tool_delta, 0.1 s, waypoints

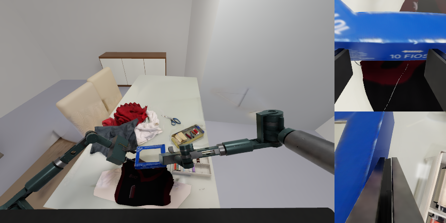R 5 696 378, -30 76 58, 95 19 25, 0. L -214 693 358, 61 79 0, 11 -8 -99, 59. Base. Camera 780, 0 66 76, 100 0 0

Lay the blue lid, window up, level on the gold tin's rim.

R512518501 L515494509500500500501 B500500500
